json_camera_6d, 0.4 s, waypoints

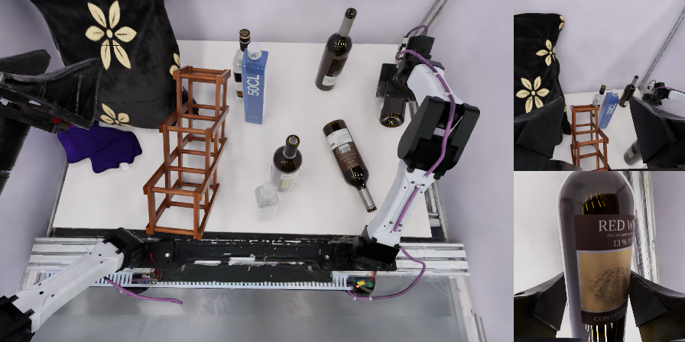R 454 -245 927, 30 -12 95, 94 19 -27, 74. L -240 -137 346, 30 -94 13, 92 25 -31, 84. Camera 830, 0 -33 -94
{"right": {"position": [0.454, -0.245, 0.927], "rotation": [0.145, -0.975, -0.170, 0.944, 0.188, -0.270], "gripper": 0.074}, "left": {"position": [-0.240, -0.137, 0.346], "rotation": [-0.259, -0.213, -0.942, 0.918, 0.249, -0.309], "gripper": 0.084}}

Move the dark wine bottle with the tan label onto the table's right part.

{"right": {"position": [0.422, -0.195, 0.844], "rotation": [-0.091, -0.960, -0.264, 0.996, -0.086, -0.029], "gripper": 0.033}, "left": {"position": [-0.240, -0.137, 0.346], "rotation": [-0.259, -0.213, -0.942, 0.918, 0.250, -0.309], "gripper": 0.084}}
